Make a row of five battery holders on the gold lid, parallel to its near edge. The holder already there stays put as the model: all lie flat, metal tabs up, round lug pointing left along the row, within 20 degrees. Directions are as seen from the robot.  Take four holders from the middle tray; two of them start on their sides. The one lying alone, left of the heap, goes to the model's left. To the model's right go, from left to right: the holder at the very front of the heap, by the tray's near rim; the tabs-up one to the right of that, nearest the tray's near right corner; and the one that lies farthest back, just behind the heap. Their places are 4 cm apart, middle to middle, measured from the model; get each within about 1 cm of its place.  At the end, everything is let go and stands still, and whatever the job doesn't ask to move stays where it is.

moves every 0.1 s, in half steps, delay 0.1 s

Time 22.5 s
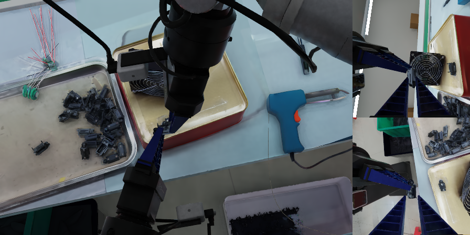C570 R497672310474588459493541591016e563602300 L494673310531503595511599493015e418645222

R501502498500500500492e499492502
R502502499501500498495
R501500498500500500495
R501502498498500499495
hold
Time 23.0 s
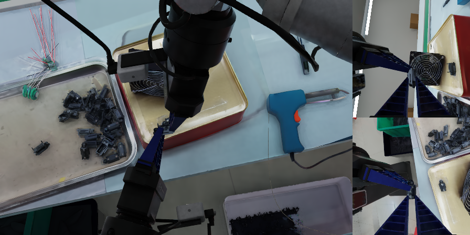C570 R497672310474587459494541591014e563601300 L494673310531504595511599493015e418645222

hold
hold
hold
L500498500501500498514
L500498500501500498510
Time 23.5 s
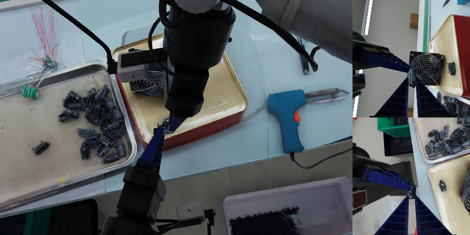C570 R497672310474587459494541591014e562601300 L494673310531503595511599493017e418645222

L500500500502500501507
hold
hold
hold
R513506514510496503490 L493502480
R529514524517492505490 L488500460
